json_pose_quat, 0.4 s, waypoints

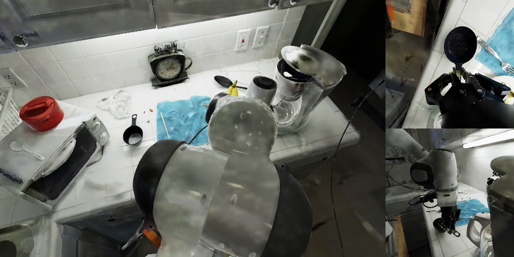R 333 -406 50, 1 0 -100, 97 26 1, 20. Camera 20 -25 817, 51 -24 -83, -46 -89 -2
{"arm": {"position": [0.333, -0.406, 0.050], "rotation": [0.005, 0.609, 0.793, 0.004], "gripper": 0.020}}

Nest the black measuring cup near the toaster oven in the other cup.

{"arm": {"position": [0.331, -0.405, 0.082], "rotation": [0.000, 0.614, 0.789, -0.001], "gripper": 0.000}}
